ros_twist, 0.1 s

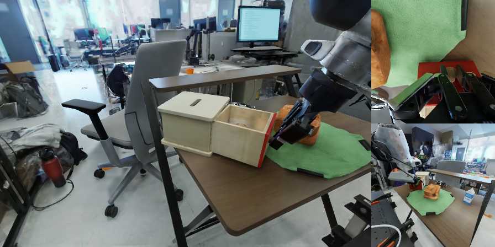R 517 139 53, 33 25 -91, -61 79 0, 23. Camera 265 454 281, 84 -31 -46, -36 -93 -2

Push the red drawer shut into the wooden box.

twist: {linear: {x: 0.015, y: -0.004, z: 0.001}, angular: {x: -0.01, y: 0.01, z: 0.10}}
gripper: {position: 0.000}
